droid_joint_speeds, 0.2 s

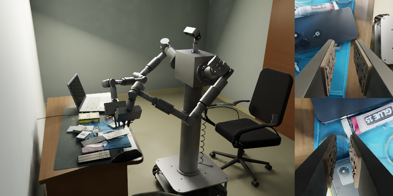R joints 161 -108 -81 -38 26 88 -61, 560 44 31, 1 37 -93, 100 0 1, 14. L joints 43 95 -85 -80 -50 97 47, 541 192 93, 2 -50 -87, -100 -4 0, 20. Camera 938 1678 837, -32 -88 -34, -94 34 0

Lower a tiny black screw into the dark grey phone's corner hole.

[-0.03, -0.03, -0.02, 0.05, -0.01, -0.09, -0.01, 0.86, 0.00, 0.00, 0.00, 0.00, 0.00, 0.00, 0.00, 0.75]
